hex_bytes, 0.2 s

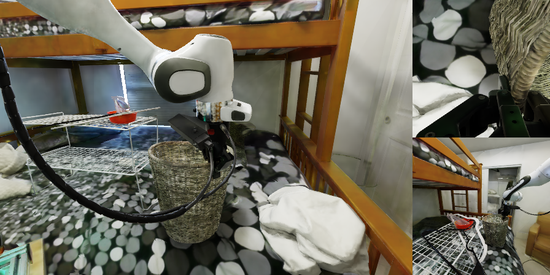R 21 275 517, 2 99 15, -53 -12 84, 10. Camera 549, -1 31 95, 100 2 0

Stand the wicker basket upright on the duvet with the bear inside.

8447B28657E07F87FFFFC
